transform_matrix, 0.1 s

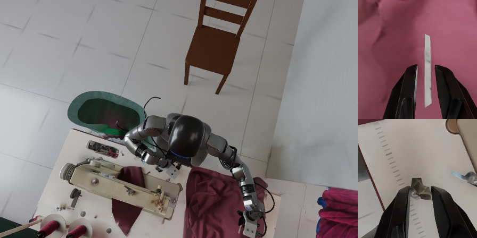R 159 -14 12, 18 48 -86, 92 -39 -2, 21. L 305 386 61, 60 -4 -80, -5 -100 1, 18. Camera 146 16 1201, -22 -7 -97, -30 95 0
right matrix: 0.345 0.921 0.179 0.159 0.789 -0.388 0.476 -0.014 0.508 -0.023 -0.861 0.012; gripper: 0.021
left matrix: 0.795 -0.054 0.605 0.305 -0.036 -0.998 -0.042 0.386 0.606 0.012 -0.795 0.061; gripper: 0.018

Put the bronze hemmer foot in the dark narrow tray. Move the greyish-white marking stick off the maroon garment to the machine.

right matrix: 0.351 0.919 0.181 0.159 0.787 -0.394 0.475 -0.020 0.508 -0.025 -0.861 0.031; gripper: 0.000
left matrix: 0.795 -0.054 0.604 0.305 -0.037 -0.998 -0.042 0.385 0.606 0.011 -0.796 0.062; gripper: 0.000
